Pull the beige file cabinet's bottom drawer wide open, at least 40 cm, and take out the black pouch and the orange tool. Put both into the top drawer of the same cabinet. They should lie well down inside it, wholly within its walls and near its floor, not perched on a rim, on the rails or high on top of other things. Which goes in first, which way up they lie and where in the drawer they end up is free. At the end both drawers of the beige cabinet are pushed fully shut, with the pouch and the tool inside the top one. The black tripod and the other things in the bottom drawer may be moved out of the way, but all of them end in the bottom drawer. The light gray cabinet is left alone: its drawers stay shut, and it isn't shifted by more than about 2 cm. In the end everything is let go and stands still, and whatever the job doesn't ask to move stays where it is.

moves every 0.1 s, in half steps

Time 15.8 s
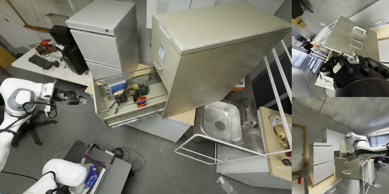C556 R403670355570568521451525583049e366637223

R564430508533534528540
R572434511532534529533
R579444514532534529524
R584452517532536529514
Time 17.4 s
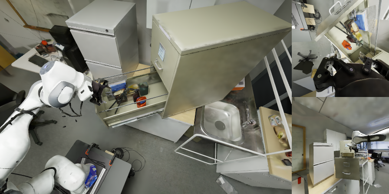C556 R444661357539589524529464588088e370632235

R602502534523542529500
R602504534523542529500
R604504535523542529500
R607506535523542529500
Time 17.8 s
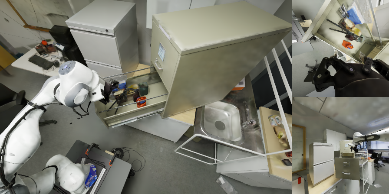C556 R454662360529592527552461576088e374630241

R608508536523544529500
R608508533521542528500
R589504529514532519500
R581504527514528517500
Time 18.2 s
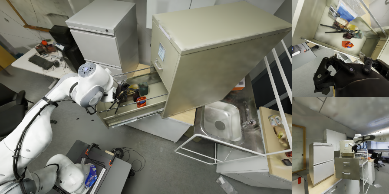C556 R464664362521593530570464562088e379629247

R575502526512526516500
R572502522511524513500
R572502519509522512500
R562502516507518508500
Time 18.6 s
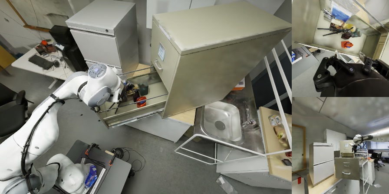C556 R469665364517593533578467553088e382629251

R557502516506516506500
R554502514506514506500
R555502512506514506500
R556502511506514506500
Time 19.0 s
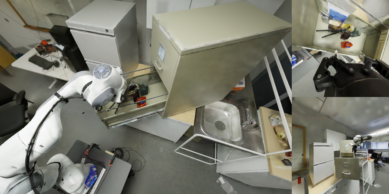C556 R472666365515593534582469549088e383629253

R558502512506514506500
R553502511504512505500
R547502510503510502500
R543500508502508501500
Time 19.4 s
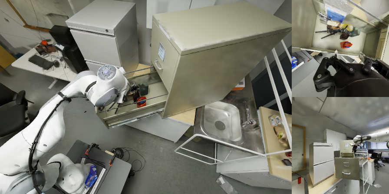C556 R474666365514593535584470546088e385629254

R540500506503506499500
R538498505503506499500
R538500505503506499500
R534500505
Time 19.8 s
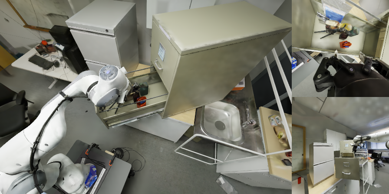C556 R477666365514592535585470544088e386629255

R524502506
R513500505
R503498504
hold
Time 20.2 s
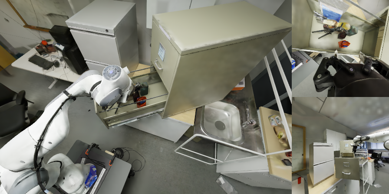C556 R480667366515592536585470543088e387629257

R497498498
R495500497
R495500497
R495500497
R495500497
R495500497
R495500497
R495500497
R505524512491504504500
R516546525483510506500
R526570540473510508500
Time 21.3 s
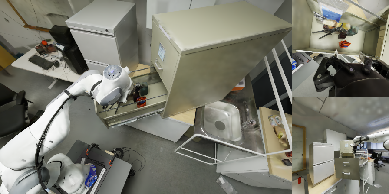C556 R479669368514593534587472542088e388629259

R539582549466510508500
R542574549467508506500
R548572550467502506500
R549570548467496506500
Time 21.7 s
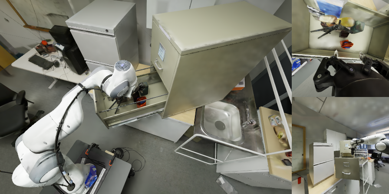C556 R483681374509597521589482543088e396631271

R542554540471494507500
R542556540471486507500
R540558539471478507500
R540560531473470508500
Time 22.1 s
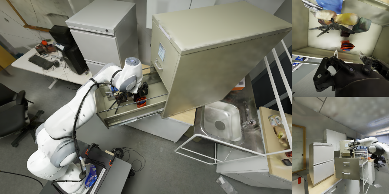C556 R487690380503599510587492549088e405637283

R540562527475466507500
R537562516479470504500
R533560507483474502500
R527564497486480501500
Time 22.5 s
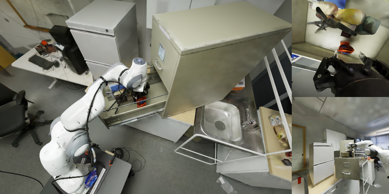C556 R490700384499600503580499560088e412643291

R519568490488486500500
R515572490492490498500
R514572492495492497500
R510562490495492497500
